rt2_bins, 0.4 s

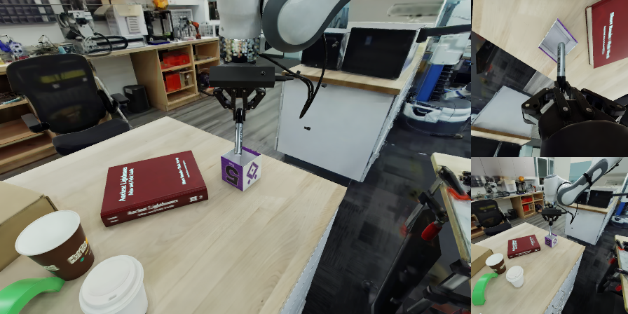R 688 26 163, 12 -22 -97, 90 43 2, 22. Camera 420 530 408, 41 -72 -56, -88 -48 -2

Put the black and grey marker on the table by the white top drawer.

0 129 125 131 138 134 128 254
